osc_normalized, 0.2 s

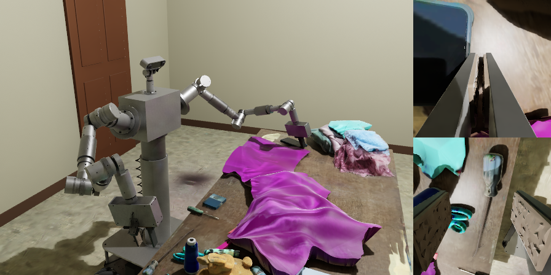R 583 -713 129, 14 18 -97, -96 -21 -18, 48. L 672 661 23, 27 27 -92, 93 -31 18, 2. Base. Camera 1263 -1452 846, -49 80 -34, 85 52 0

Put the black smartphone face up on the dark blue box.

[0.000, 0.000, 0.000, 0.000, 0.000, 0.000, -0.23, -0.138, 0.045, 0.009, -0.007, -0.011, 0.025, 0.94, 0.000, 0.000, -0.002]
